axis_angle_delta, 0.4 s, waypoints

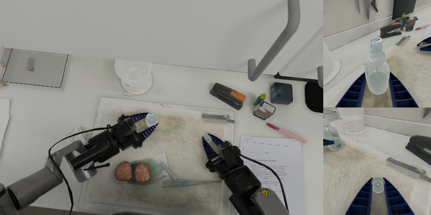R 368 -162 22, 74 52 -42, 58 -82 0, 21. L 406 45 42, 62 -74 -27, -76 -65 1, 41. Camera 161 -22 986, 30 3 -95, 12 -99 0

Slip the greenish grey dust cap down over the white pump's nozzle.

right position: 0.3 2.8 7.3; rotation: 0.97 0.16 -0.17 8.5; gripper: 1.0
left position: 0.0 0.0 4.7; rotation: -0.82 -0.07 0.57 0.1; gripper: 3.0
